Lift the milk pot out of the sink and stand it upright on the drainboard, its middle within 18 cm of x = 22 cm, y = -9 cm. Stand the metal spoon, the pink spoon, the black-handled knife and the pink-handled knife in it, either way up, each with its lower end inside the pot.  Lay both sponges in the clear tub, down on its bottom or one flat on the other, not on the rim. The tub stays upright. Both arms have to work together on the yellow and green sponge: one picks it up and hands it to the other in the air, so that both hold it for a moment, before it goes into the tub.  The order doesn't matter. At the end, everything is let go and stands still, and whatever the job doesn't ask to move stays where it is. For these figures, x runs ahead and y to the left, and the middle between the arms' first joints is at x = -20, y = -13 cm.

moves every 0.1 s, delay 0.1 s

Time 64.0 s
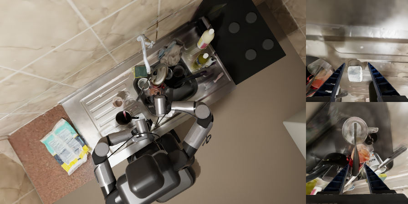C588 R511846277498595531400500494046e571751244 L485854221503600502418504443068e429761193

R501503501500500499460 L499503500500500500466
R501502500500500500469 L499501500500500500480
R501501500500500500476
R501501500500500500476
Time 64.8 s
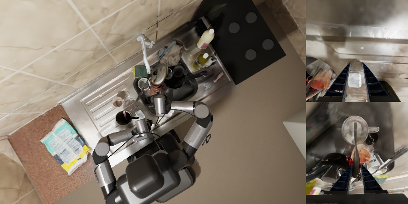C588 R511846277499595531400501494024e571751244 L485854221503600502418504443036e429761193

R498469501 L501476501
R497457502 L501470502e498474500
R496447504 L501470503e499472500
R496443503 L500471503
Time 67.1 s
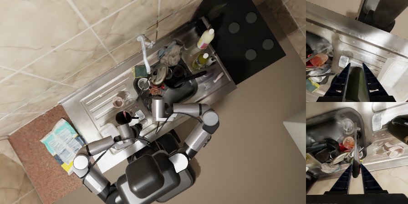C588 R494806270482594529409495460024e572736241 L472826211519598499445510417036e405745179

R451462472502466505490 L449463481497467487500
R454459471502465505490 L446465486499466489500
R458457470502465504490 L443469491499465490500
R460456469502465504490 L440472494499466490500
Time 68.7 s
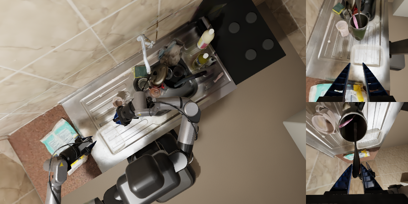C588 R441789231441574468538491408024e548749251 L404802201544582538565501424036e382735112

R506550497e506534498 L500502499
R504542495
R503529497
R503521496
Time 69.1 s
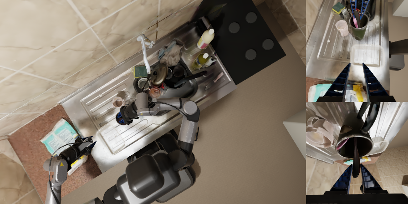C588 R443810231441574468538490408024e551761250 L404803200544582537565500424036e382736112

R501510497500499500516
R501504497500499500516
R501501498500499500513
R501502498
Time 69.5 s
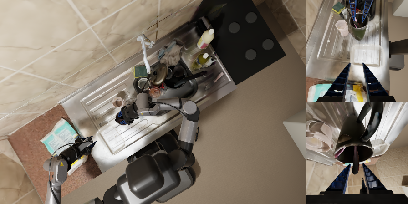C588 R443813231441574467539490408037e551763250 L404803200544582537565500424036e382736112

R500502498
R500501499
hold
hold
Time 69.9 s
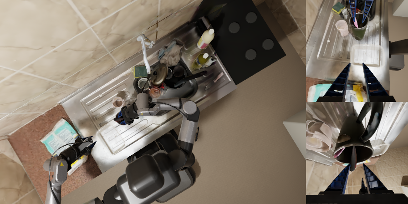C588 R444814231442574467539490409039e552762250 L404803200544582537565500424036e382736112

hold
R508491503
R515481507
R528481513504500498540
R537485515507499496540
R544502515509496492537e524491494
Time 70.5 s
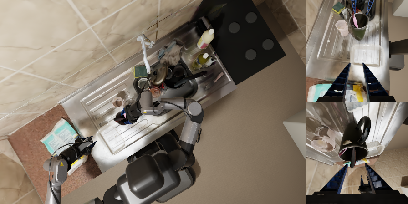C588 R452808234444577468540491409063e557759249 L404803200544582537565500424036e382736112

R547517514510494489519e520497494
R544535510509492488508
R539545509509491487500
R533553504508491488500
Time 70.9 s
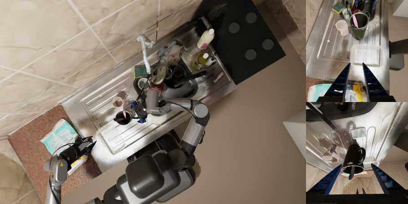C588 R471818239460588476548498412091e564757247 L404803200544582537565500424036e382736112

R525553502507491490500
R518545500505493493500
R513536500504495495500
R507519500502497498500
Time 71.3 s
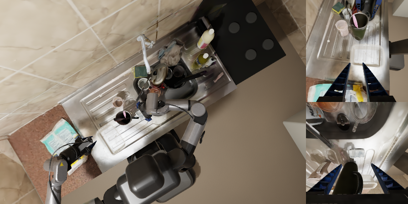C588 R480837241474595481558500418091e564761247 L404803200544582537565500424036e382736112

R502506499
hold
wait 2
R498507500
R496515500501501500500
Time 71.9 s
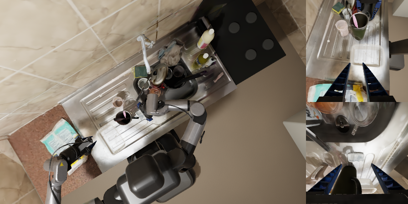C588 R481841241475595482559500419091e563764247 L404803200544582537565500424036e382736112

R495522497
R495525496
R496523496499501499500
R496520496
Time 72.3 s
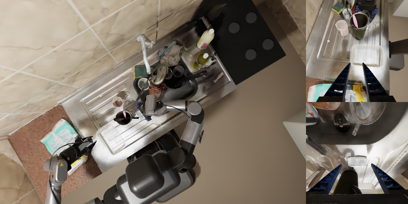C588 R479849241475595483558501419091e561768247 L404803200544582537565500424036e382736112

R496514497
R498510497
R499505499500500500468
R500502499500500500468
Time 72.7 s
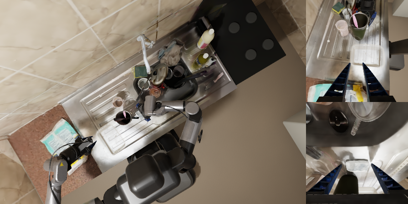C588 R478854240475595482558500418091e559771246 L404803200544582537565500424036e382736112

R500500499500500500482
hold
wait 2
R502494501500500500506
R503488502
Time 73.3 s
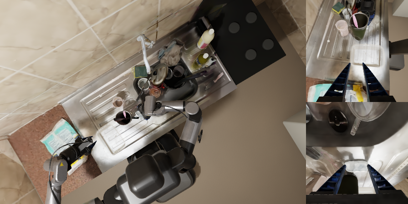C588 R478854239475595482558500418064e559770246 L404803200544582537565500424036e382736112

R504478505
R505471506
R506470507
R505472507
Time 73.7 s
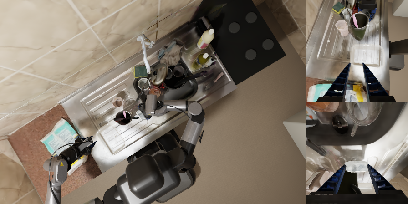C588 R481846241476595482557499418064e562766247 L404803200544582537565500424036e382736112

R502484504
R499494502
hold
hold
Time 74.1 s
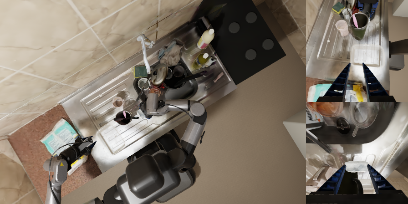C588 R482841242475595482558500418064e564763246 L404803200544582537565500424036e382736112

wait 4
R501498486498502502500
R502496471496504503500
R504496454494505504500
R504495445494506505500
R498492442494506503500
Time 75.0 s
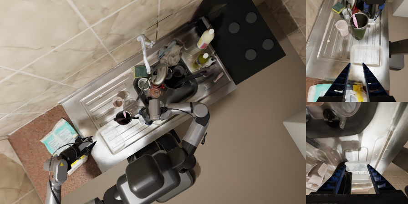C588 R481839231470593479552498415064e568762245 L404803200544582537565500424036e382736112

R491489443494505502500
R475484450497502499500e466522510
R464480458499501496500e438523516
R448473466501498495500
